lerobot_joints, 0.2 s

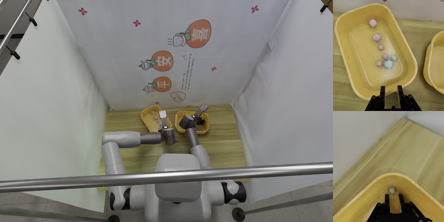R joints 30 -7 -13 -67 43 24 -80, 568 -251 41, 43 -56 -71, -79 -61 0, 18. L joints -83 18 104 -100 -137 -9 80, 470 40 101, 57 8 -81, 15 -99 0, 24. Camera -115 32 1295, 53 -1 -85, -5 -100 -2
{"right_j1.pos": 30.4, "right_j2.pos": -6.6, "right_j3.pos": -13.2, "right_j4.pos": -67.2, "right_j5.pos": 42.7, "right_j6.pos": 23.8, "right_j7.pos": -79.5, "right_grip.pos": 26, "left_j1.pos": -83.4, "left_j2.pos": 18.0, "left_j3.pos": 103.9, "left_j4.pos": -100.3, "left_j5.pos": -136.6, "left_j6.pos": -9.1, "left_j7.pos": 79.6, "left_grip.pos": 34}

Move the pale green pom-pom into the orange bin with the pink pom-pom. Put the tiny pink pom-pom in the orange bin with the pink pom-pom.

{"right_j1.pos": 30.4, "right_j2.pos": -6.6, "right_j3.pos": -13.2, "right_j4.pos": -67.2, "right_j5.pos": 42.7, "right_j6.pos": 23.8, "right_j7.pos": -79.5, "right_grip.pos": 24, "left_j1.pos": -84.5, "left_j2.pos": 14.5, "left_j3.pos": 108.8, "left_j4.pos": -102.4, "left_j5.pos": -137.1, "left_j6.pos": -15.5, "left_j7.pos": 79.7, "left_grip.pos": 34}
